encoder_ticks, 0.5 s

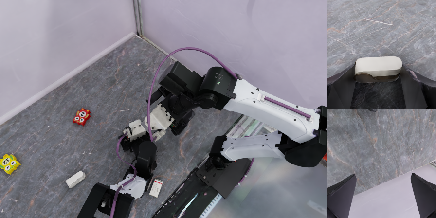R joints 19 57 64 -67 -1 -74, 227 -255 216, 47 19 -86, 87 2 48, 84. L joints -67 137 71 53 -46 -8, 326 -152 23, 93 -33 -17, -34 -94 -1, 64. Camera -1 8 805, 34 -36 -87, -72 -70 1
2267,2697,2780,1291,2034,1207,84,1291,3605,2856,2647,1519,1952,64

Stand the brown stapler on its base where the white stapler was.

2267,2697,2780,1291,2034,1207,85,1290,3603,2855,2654,1521,1953,85
